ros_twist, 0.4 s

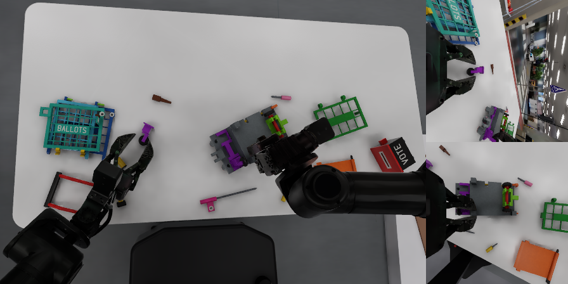R 380 -63 54, 4 -4 -100, -90 -44 -2, 16. L 434 238 30, 77 -41 -49, -47 -88 0, 40. Camera 300 194 843, 15 -18 -97, -3 -98 18

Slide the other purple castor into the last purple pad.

right_twist: {linear: {x: 0.000, y: 0.000, z: 0.000}, angular: {x: 0.00, y: 0.00, z: 0.00}}
right_gripper: {position: 0.000}
left_twist: {linear: {x: 0.026, y: -0.013, z: -0.014}, angular: {x: -0.02, y: -0.01, z: -0.02}}
left_gripper: {position: 0.040}
